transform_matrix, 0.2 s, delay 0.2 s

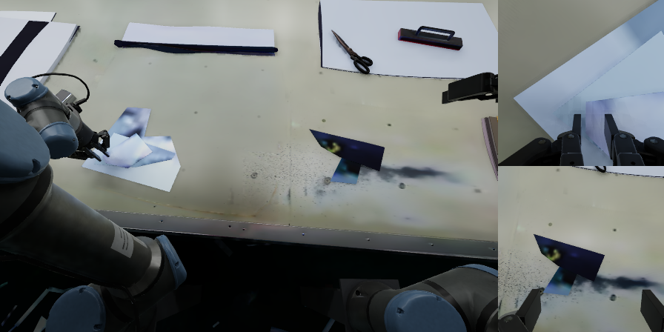R 376 -392 409, 47 -2 -88, 1 -100 3, 88. L 450 507 29, 0 -1 -100, 58 -81 1, 23. Camera 72 0 757, 43 1 -90, 1 -100 -1
right matrix: 0.880 0.012 0.474 0.376 0.026 -0.999 -0.022 -0.392 0.474 0.032 -0.880 0.409; gripper: 0.088
left matrix: 0.813 0.582 0.003 0.450 0.582 -0.813 -0.006 0.507 -0.001 0.007 -1.000 0.029; gripper: 0.023

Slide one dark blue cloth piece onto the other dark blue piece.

left matrix: 0.814 0.581 0.005 0.450 0.581 -0.814 -0.005 0.501 0.001 0.006 -1.000 0.073; gripper: 0.063
